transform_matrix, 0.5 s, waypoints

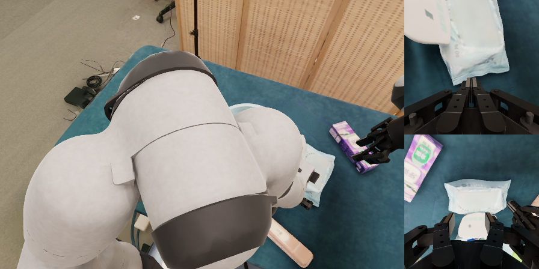R 519 -240 189, 3 37 -93, -99 11 1, 45. L 390 -131 37, 39 -27 -88, -30 -94 16, 1. Camera 6 -4 823, 50 23 -83, 41 -91 0
right matrix: -0.106 -0.994 0.027 0.519 -0.922 0.109 0.372 -0.240 -0.372 0.014 -0.928 0.189; gripper: 0.045
left matrix: 0.870 -0.302 0.390 0.390 -0.204 -0.940 -0.274 -0.131 0.449 0.159 -0.879 0.037; gripper: 0.001

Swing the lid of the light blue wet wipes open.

right matrix: -0.111 -0.994 0.021 0.625 -0.950 0.112 0.290 -0.173 -0.290 0.012 -0.957 0.115; gripper: 0.000
left matrix: 0.917 -0.284 0.281 0.376 -0.236 -0.952 -0.193 -0.098 0.323 0.111 -0.940 0.154; gripper: 0.041
